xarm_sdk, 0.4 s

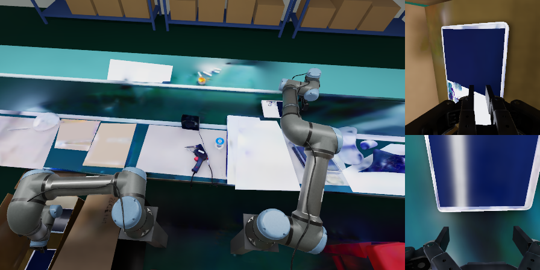R 840 -665 46, 7 -17 -98, 100 4 6, 88. L -136 962 -361, -64 -10 -77, 77 3 -64, 18. Camera -186 -10 1079, 57 2 -82, 7 -100 2
right.set_servo_cartesian([839.9, -664.5, 46.4, 176.2, 9.9, 91.4])
right.set_gripper_position(850)
left.set_servo_cartesian([-136.2, 961.5, -360.7, -140.1, 3.3, 94.7])
left.set_gripper_position(178)

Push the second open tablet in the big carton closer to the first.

right.set_servo_cartesian([839.9, -664.5, 46.3, 176.2, 10.0, 91.5])
left.set_servo_cartesian([-136.4, 961.9, -335.3, -140.1, 3.3, 94.8])
left.set_gripper_position(0)
